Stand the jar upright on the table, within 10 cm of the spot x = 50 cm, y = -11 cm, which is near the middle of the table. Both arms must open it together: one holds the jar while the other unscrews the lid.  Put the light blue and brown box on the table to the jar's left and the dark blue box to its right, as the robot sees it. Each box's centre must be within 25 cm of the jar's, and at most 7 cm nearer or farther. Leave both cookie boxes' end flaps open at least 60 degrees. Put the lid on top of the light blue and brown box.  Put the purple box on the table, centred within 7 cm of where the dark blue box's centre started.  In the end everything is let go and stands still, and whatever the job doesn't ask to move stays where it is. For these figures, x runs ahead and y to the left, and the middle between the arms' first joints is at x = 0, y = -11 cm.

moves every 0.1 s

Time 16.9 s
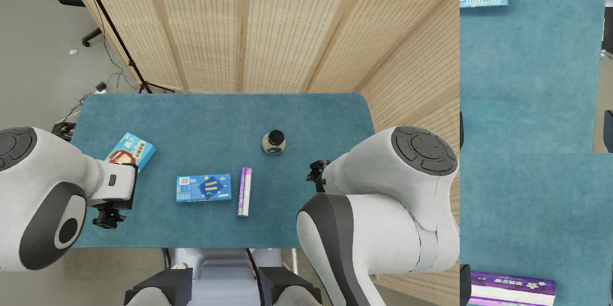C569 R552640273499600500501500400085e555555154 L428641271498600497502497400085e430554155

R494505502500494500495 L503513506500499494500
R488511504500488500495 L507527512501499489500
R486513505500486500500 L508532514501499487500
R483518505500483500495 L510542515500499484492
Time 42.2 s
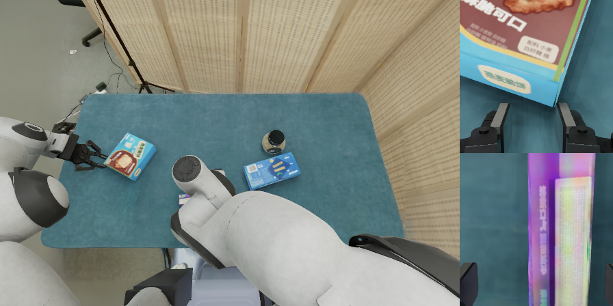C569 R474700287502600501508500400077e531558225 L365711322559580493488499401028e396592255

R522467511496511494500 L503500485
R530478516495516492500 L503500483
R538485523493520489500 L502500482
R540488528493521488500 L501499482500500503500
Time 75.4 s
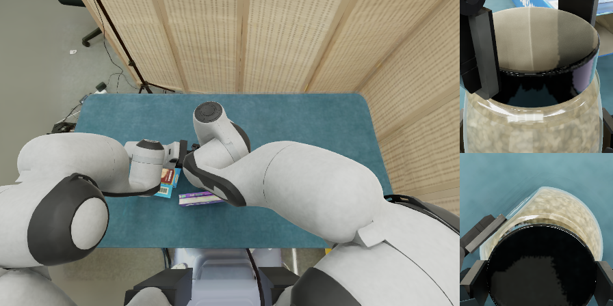C569 R485692318500600499575499434062e539563238 L484704319591542501501500400070e425577254

R502478501 L501499498
R502479501 L500499498
R501480502 L500499499
R501480502
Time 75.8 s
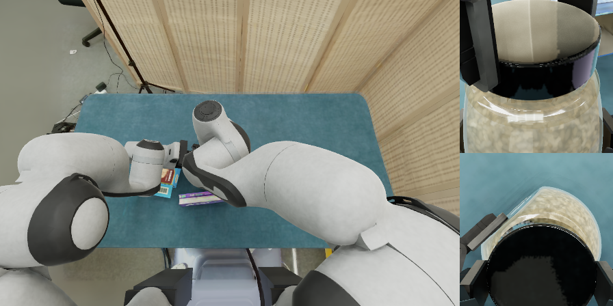C569 R485691318500600499576499435062e540563237 L484704319591542501501500400070e425577254

R501482502
R501486502
R501493501
R503501496 L498499505
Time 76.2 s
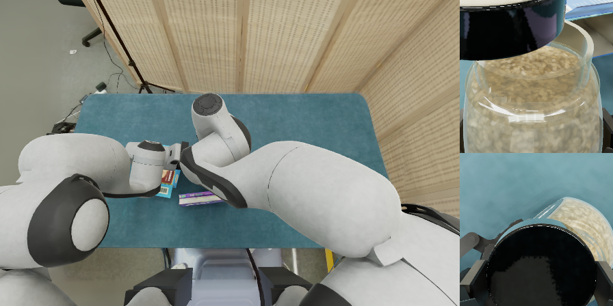C569 R484685321499600501577502436062e540561235 L485704316591542499499499400070e425577253

R504507492 L496499508
R504509492 L496499509
R503508493 L496499509
R502506496 L497499509
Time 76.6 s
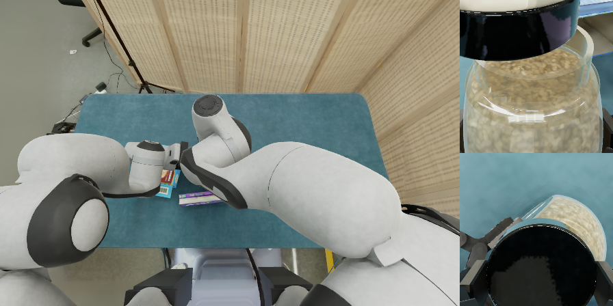C569 R485686319500600500577500436062e540561234 L484704317591542499499499400070e425577253

R501504498 L498499508
L499500506
L500500504
L501501502
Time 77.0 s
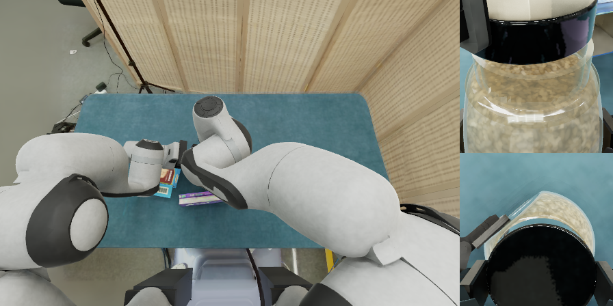C569 R486687318500600499577499436062e540561235 L483704318591542500500500400070e425577253

R499500502 L502501502
R499500502 L502501501
R499500501 L502501501
R498500501 L502501500
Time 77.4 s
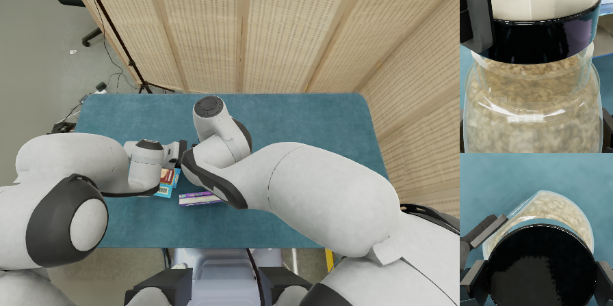C569 R486687318500600499577499436062e540561235 L484704319591542501501499400070e425577253

R498500501 L502501500
R498500501
hold
hold
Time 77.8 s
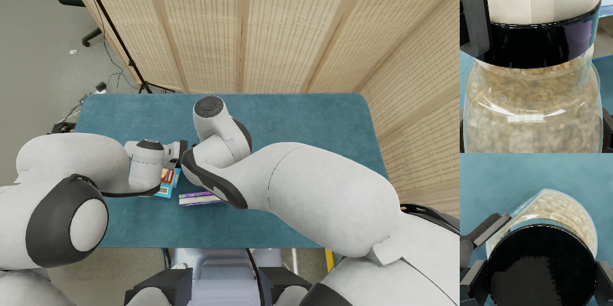C569 R486687319500600499577500436062e540561235 L484703319591542501501499400070e425577253

hold
hold
R499498500 L500501500500500500515
R499495500 L500500500500500500515
R500492500 L500499500500500500515
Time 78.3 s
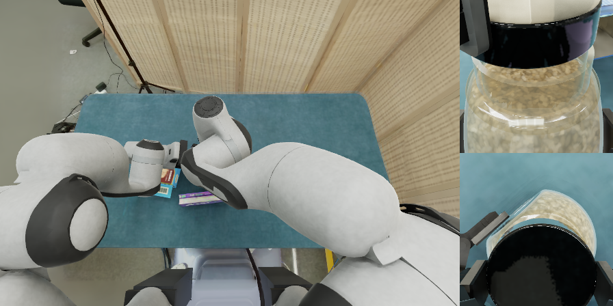C569 R485687319500600499577500436062e540561235 L484703319591542501501499400080e425577253

R500490500 L500500500500501500510
R500488500 L485494499
R500486500 L472488498
R501486499 L466486497
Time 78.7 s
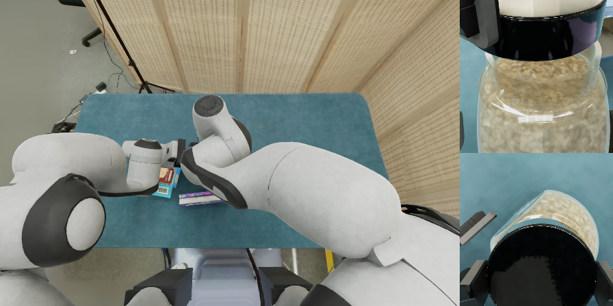C569 R485686319499600500577501436062e540561234 L481702320591542502503500400085e423576253

R501486498 L459480494
R501486498 L456476492
R501487497 L460477490499503501500
R498487496 L461474488499503501500
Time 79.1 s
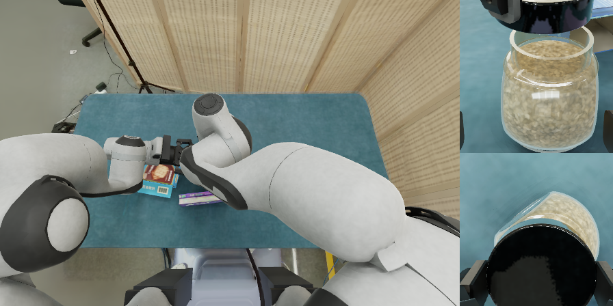C569 R485684320498600501576502435062e540560234 L469697322591541503503501400085e419574250

R496488496 L462472487499503501500
R494488496 L461470485498503501500
R492488496 L457471484498503502500
R490489496 L455473483498503502500
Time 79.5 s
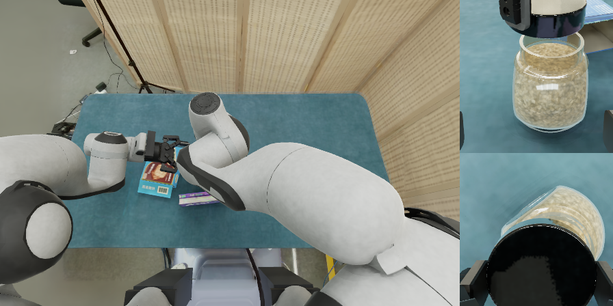C569 R483683320498600501577502436062e540560233 L460690322591541503503501400085e416571247

R488490496 L455475483498503501500
R483492497 L454481483498503501500
R477493497 L453486483498503501500
R473495498 L452489485498503501500
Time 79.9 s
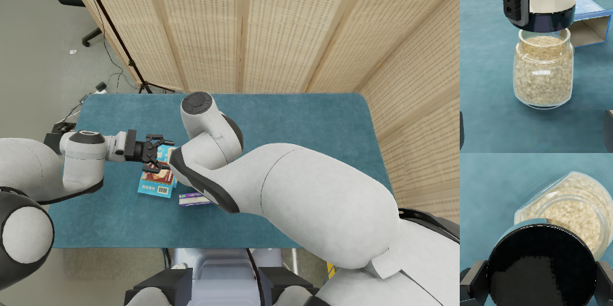C569 R477681319498600501578502437062e538561233 L444684320591542504504501400085e412568242

R467498499 L451491486498503501500
R464500500498501498490 L451491487498503501500
R462502502499501498490 L451492488498504500500
R462503503499501497490 L451493489498504500500
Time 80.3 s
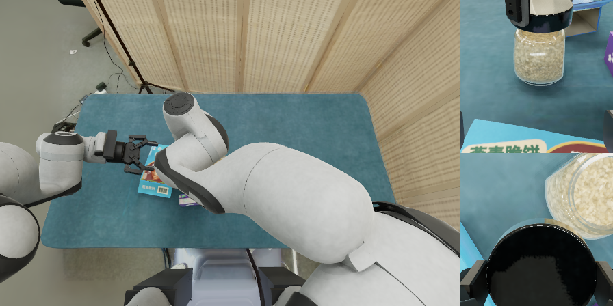C569 R466681317497600500578503437062e534563235 L429681318591542504504501400085e408568241

R462504505499502497490 L450494490498504500500
R463504505499502497490 L450497490498504500500
R463505506499501497490 L450498490498504500500
R464506507500501496490 L450499490497504500500
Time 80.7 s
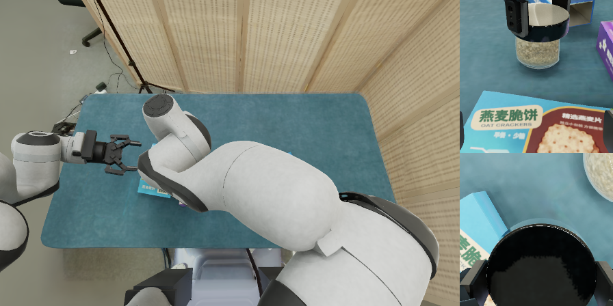C569 R456682317497600500578502437062e530567238 L417679317591542505504501400085e403569240

R464506507500501496490 L450499490497504500500
R460508507500502496490 L465501492497504500500
R458510508500502497490 L479502493497504500500
R464509509500502497490 L492504494497505500500
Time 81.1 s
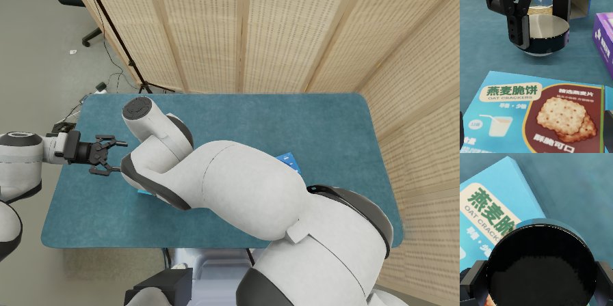C569 R443684316497600499578502437062e524572241 L405678317591542505505502400085e399572240

R464512509500501497490 L498504493497505500500
R464514510501501496490 L499503493497505501500
R473511511501502496490 L499503493497504501500
R481520510501502496490 L499502494498503501500
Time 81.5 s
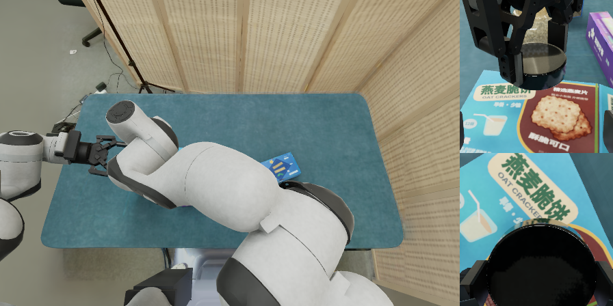C569 R431689316497600499578501437062e517580245 L404678316591542502502500400085e398573241

R490529511501502497490 L499502496
R497530511501502497490 L499501497
R500528511501502497490
R500520511502502498490
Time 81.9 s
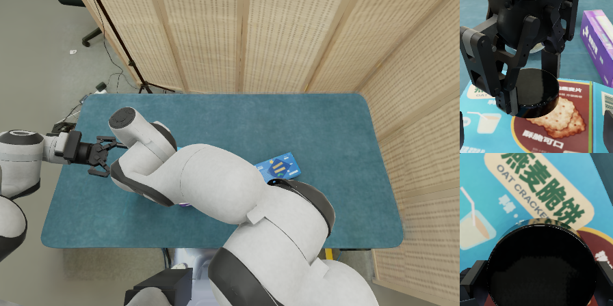C569 R430698316499600497578499437062e514586247 L404679315591542500501499400085e399573242

R499512511503502498490
R498505510503501498490
R498501510503501498490
R499499509503501499490
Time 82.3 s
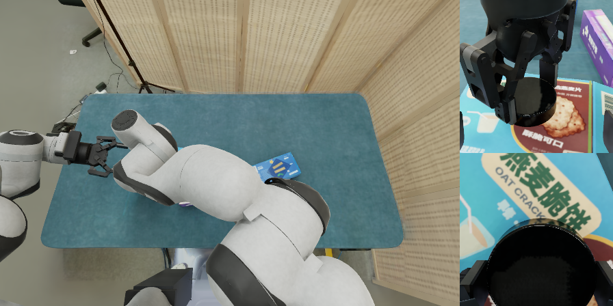C569 R430701316499600497578499437062e513588248 L404679315591542500501499400085e399573242

R499499509503501499490
R500500509503501498523
R501501508503501498523
R501500508502502498523
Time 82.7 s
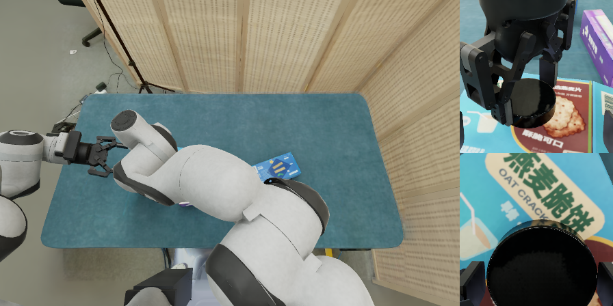C569 R430701317499600498578500437072e513588248 L404679315591542500501499400085e399573242

R500500507502502499517
R500490506502501499508
R500481506
R500467504
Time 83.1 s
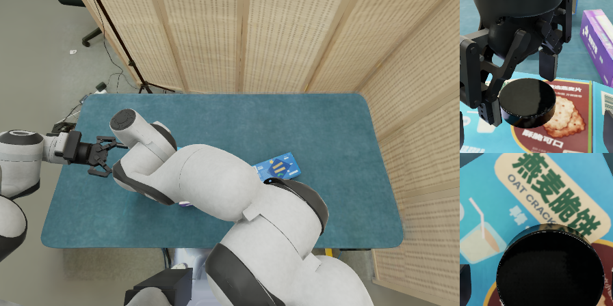C569 R429699319499600500577501437085e513588248 L404679315591542500501499400085e399573242

R502456501
R505451498
R506460495
R506465494
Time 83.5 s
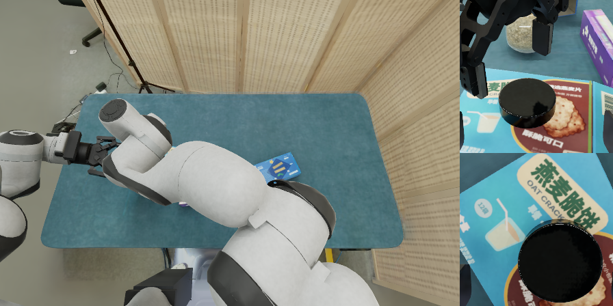C569 R428688320499600502577502437085e514584246 L404679315591542500501499400085e399573242

R506472493497501498500
R506475492497501499500
R505477493497501499500
R505478492497501499500
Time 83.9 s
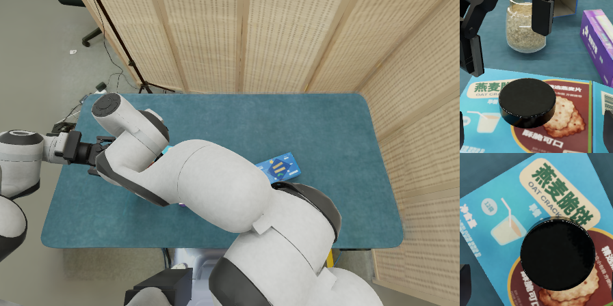C569 R428683320500600502577502437085e515582245 L404679315591542500501499400085e399573242

R505480492497501499500
R505481492497501500500
R505482492497501500500
R505483492497501500500
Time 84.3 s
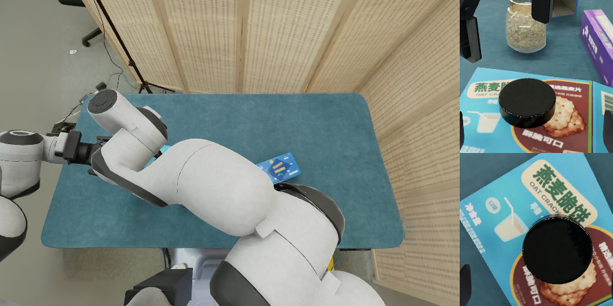C569 R428679320500600503577502436085e515581244 L404679315591542500501499400085e399573242

R505484492496500500500
R505487492496500499500
R505489492496500499500
R505491493497500500500
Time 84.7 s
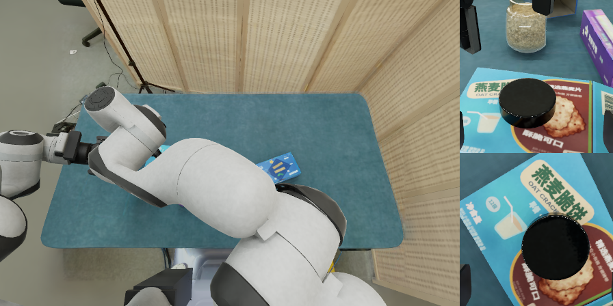C569 R428678320500600502577501436085e515580244 L404679315591542500501499400085e399573242

R505492493497500500500
R505493493497500500500
R505493494
R504495495
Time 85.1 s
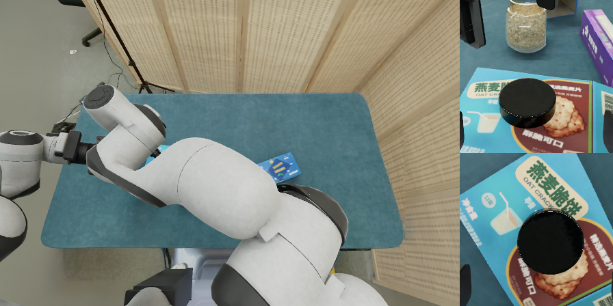C569 R429676319500600500576500436085e516580243 L404679315591542500501499400085e399573242

R504497497
R503500498
R502502498
R502503498
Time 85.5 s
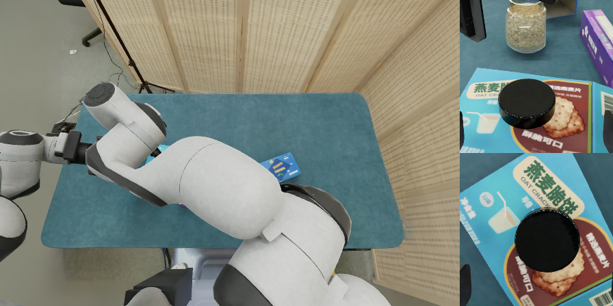C569 R429675319500600500577500436085e516579243 L404679315591542500501499400085e399573242

R501502498
hold
hold
hold
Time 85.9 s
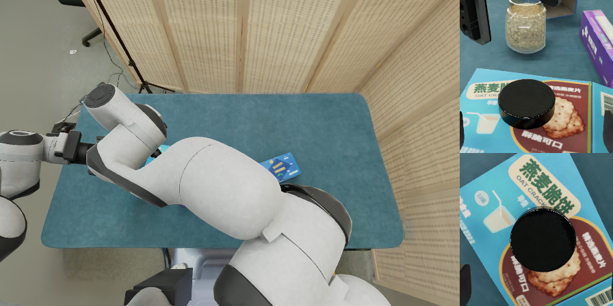C569 R430676318501600499577499436085e517579243 L404679315591542500501499400085e399573242

hold
hold
R499501502
R499501502
R499501502
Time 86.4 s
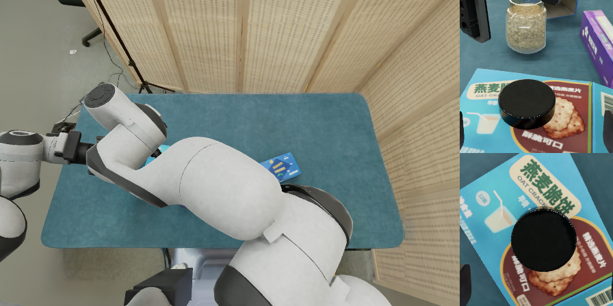C569 R430676318500600499577499436085e517579243 L404679315591542500501499400085e399573242

hold
hold
hold
hold
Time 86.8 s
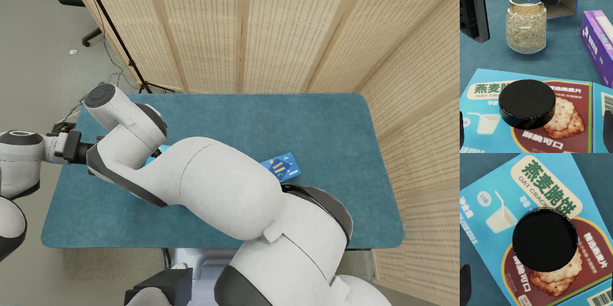C569 R430676318500600500577500436085e517579243 L404679315591542500501499400085e399573242

hold
hold
hold
hold
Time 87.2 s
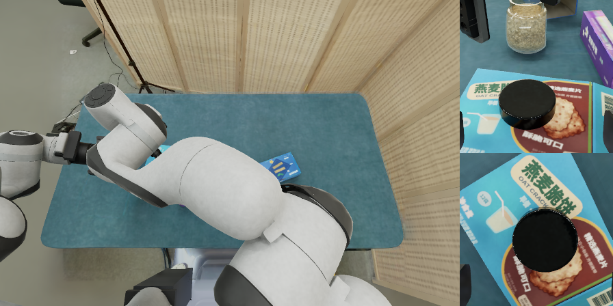C569 R430676318500600500577500436085e517579243 L404679315591542500501499400085e399573242

hold
hold
hold
hold
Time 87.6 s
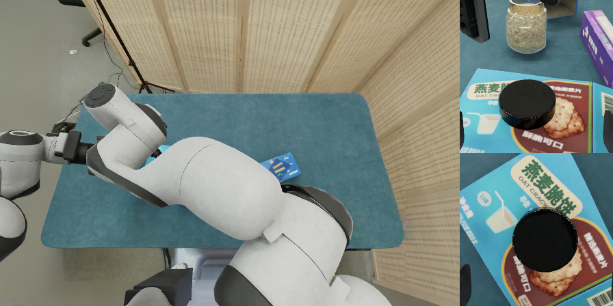C569 R430676318500600500577500436085e517579243 L404679315591542500501499400085e399573242

done
